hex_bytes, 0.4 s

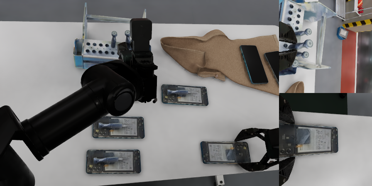R 468 883 185, -55 84 0, -2 -1 100, 74. L 78 723 472, -9 62 78, 99 -2 13, 13. Camera 889, 14 91 39, 99 -15 0

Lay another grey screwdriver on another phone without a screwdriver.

8008008008008008006A17858646EB72C537612FFF
